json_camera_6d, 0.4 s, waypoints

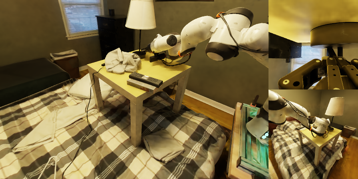R 73 -318 1124, -46 -6 88, -85 30 -43, 0. Camera 413, 0 -83 -56
{"arm": {"position": [0.073, -0.318, 1.124], "rotation": [0.239, 0.953, 0.185, -0.853, 0.297, -0.430], "gripper": 0.000}}

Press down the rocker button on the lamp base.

{"arm": {"position": [0.070, -0.313, 1.125], "rotation": [0.237, 0.952, 0.194, -0.844, 0.301, -0.445], "gripper": 0.000}}
